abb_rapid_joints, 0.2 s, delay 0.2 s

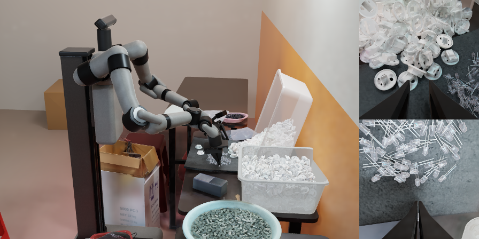R joints -27 31 -49 -103 -47 49 -71, 489 -114 34, 19 0 -98, 98 -3 19, 1. L joints -10 42 -35 -109 40 24 9, 516 91 58, 74 -40 -55, -46 -89 3, 23. Camera 471 -1757 830, -9 94 -34, 100 9 0
T_ROB_R: MoveAbsJ [-27.0,31.4,-49.5,-103.0,-46.5,49.5,-71.2], vmax, fine, tool0;
T_ROB_R: g_MoveTo 1.4;
T_ROB_L: MoveAbsJ [-9.5,41.7,-34.7,-109.0,39.6,23.8,9.4], vmax, fine, tool0;
T_ROB_L: g_MoveTo 22.6;

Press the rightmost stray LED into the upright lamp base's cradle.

T_ROB_R: MoveAbsJ [-30.2,39.5,-54.0,-108.4,-48.7,37.3,-71.1], vmax, fine, tool0;
T_ROB_R: g_MoveTo 0.0;
T_ROB_L: MoveAbsJ [-6.6,34.5,-34.5,-109.3,37.3,26.8,16.6], vmax, fine, tool0;
T_ROB_L: g_MoveTo 24.0;
